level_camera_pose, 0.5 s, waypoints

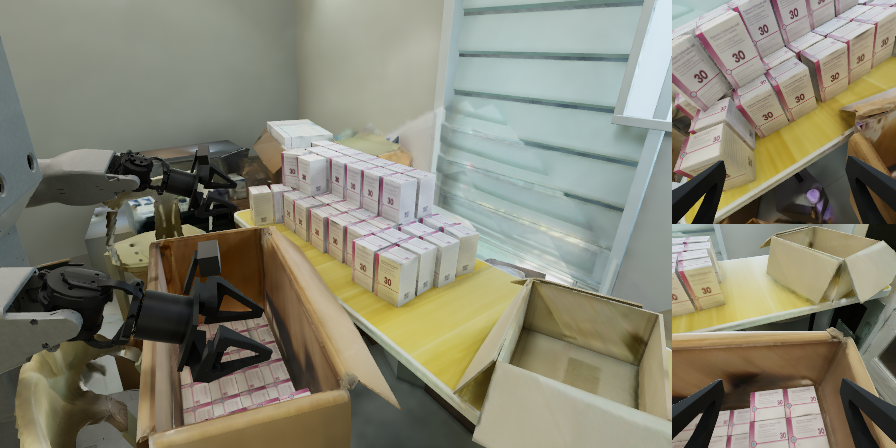R -100 344 432, 89 38 26, 27 1 -96, 89. L -245 333 917, 89 36 28, 17 31 -93, 89. Camera 457, 0 40 91, 100 0 0
R475586358589538526527501404089 L439583479589536528517531407089

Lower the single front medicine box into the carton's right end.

R473578349585541533536501407089 L439580488587549509495526404069
